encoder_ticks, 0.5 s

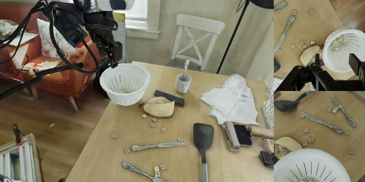R joints 6 -24 -2 -128 9 113 -6, 462 63 421, 13 17 -98, -14 98 16, 56. Camera 322 -340 686, 37 62 -69, 86 -51 -1
2111,1780,2027,586,2150,3328,1985,56

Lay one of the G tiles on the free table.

2071,1903,2018,442,2070,3530,1977,40
